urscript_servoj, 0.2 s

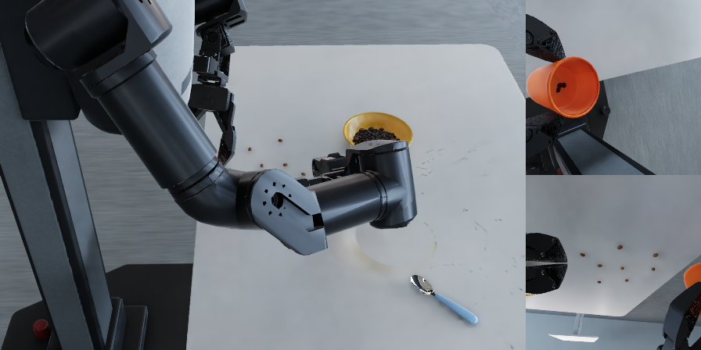R joints -38 -18 50 -65 87 -71 -1, 318 89 59, -23 80 -55, -15 53 83, 0. L joints -4 76 -66 -141 2 23 -29, 88 80 76, -15 -64 -75, -97 24 -1, 61. Camera 198 -942 943, 1 76 -66, 100 -1 0
servoj([-0.6692, -0.3056, 0.8731, -1.1317, 1.5130, -1.2308, -0.0136]) # right
rq_move(255) # right
servoj([-0.0748, 1.3281, -1.1467, -2.4586, 0.0360, 0.3974, -0.5009]) # left
rq_move(86) # left

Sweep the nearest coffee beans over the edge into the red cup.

servoj([-0.6842, -0.3085, 0.9143, -1.1267, 1.4856, -1.2003, -0.0154]) # right
servoj([-0.0286, 1.3670, -1.1451, -2.4531, 0.0912, 0.3512, -0.3853]) # left
rq_move(197) # left
